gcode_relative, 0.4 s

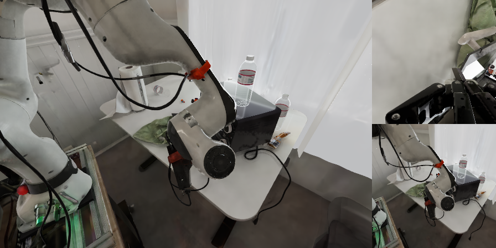R 453 -144 80, 29 68 -68, 15 67 73, 0. Camera 200 -502 567, 42 66 -62, 81 -58 -7

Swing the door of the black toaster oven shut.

G91 G1 X9.5 Y30.0 Z-12.0 A0.0 B-0.5 C0.0 S0.3
